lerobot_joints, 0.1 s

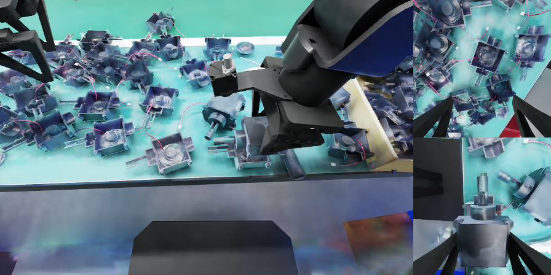R joints -99 35 99 -132 -95 -2 69, 366 -59 80, -4 22 -98, 100 6 -2, 59. L joints 121 -60 -119 110 100 -25 -83, 470 277 130, 0 -1 -100, -94 -34 0, 75. Torso joints 180. Base. Camera 219 27 316, 51 -1 -86, 0 -100 0
{"right_j1.pos": -99.4, "right_j2.pos": 35.2, "right_j3.pos": 99.3, "right_j4.pos": -132.3, "right_j5.pos": -94.8, "right_j6.pos": -2.4, "right_j7.pos": 69.3, "right_grip.pos": 59, "left_j1.pos": 120.7, "left_j2.pos": -60.2, "left_j3.pos": -118.6, "left_j4.pos": 109.6, "left_j5.pos": 100.5, "left_j6.pos": -25.1, "left_j7.pos": -82.6, "left_grip.pos": 75, "t1.pos": 180.0, "forward.pos": 0.0, "left.pos": 0.0, "turn_left.pos": 0.0}

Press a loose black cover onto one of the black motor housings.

{"right_j1.pos": -99.4, "right_j2.pos": 34.9, "right_j3.pos": 99.5, "right_j4.pos": -132.3, "right_j5.pos": -93.8, "right_j6.pos": -2.5, "right_j7.pos": 68.8, "right_grip.pos": 48, "left_j1.pos": 120.7, "left_j2.pos": -60.2, "left_j3.pos": -118.6, "left_j4.pos": 109.6, "left_j5.pos": 100.5, "left_j6.pos": -25.1, "left_j7.pos": -82.6, "left_grip.pos": 76, "t1.pos": 180.0, "forward.pos": 0.0, "left.pos": 0.0, "turn_left.pos": 0.0}
